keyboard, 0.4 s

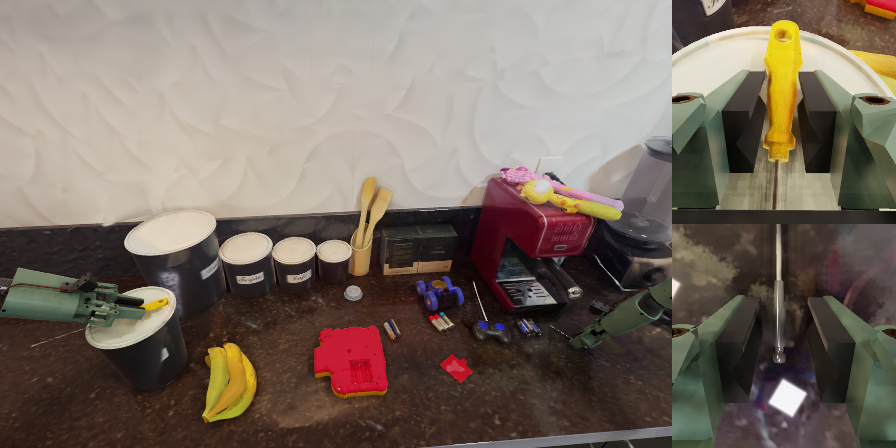R 602 672 527, -21 94 29, 82 1 57, 23. L -421 490 469, 66 64 40, 51 1 -86, 16. Base. Camera 690, -1 53 85, 100 1 0

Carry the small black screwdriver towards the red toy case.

R> d1 r1 w2 x23 L> f1 z15
